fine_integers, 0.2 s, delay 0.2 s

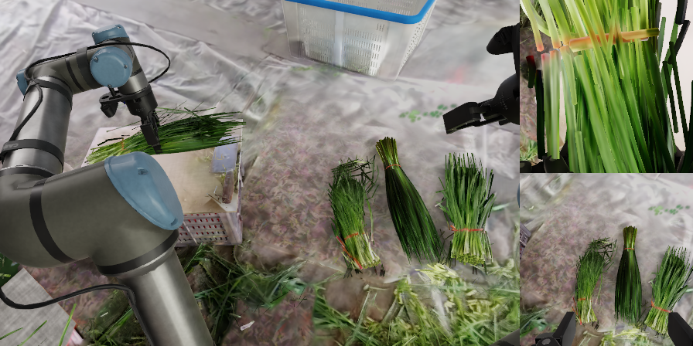R 383 -364 604, 48 -1 -88, -1 -100 1, 88. L 669 302 390, -26 -3 -96, 95 16 -27, 77. Camera 16 8 1046, 60 2 -80, -11 -99 -11
38256,-36389,60365,30320,-104,7741,8759,66945,30233,39047,-19062,-22461,2951,7678

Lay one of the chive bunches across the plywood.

38257,-36392,60366,30319,-104,7741,8760,69062,42392,37596,-12147,-27451,3656,3718
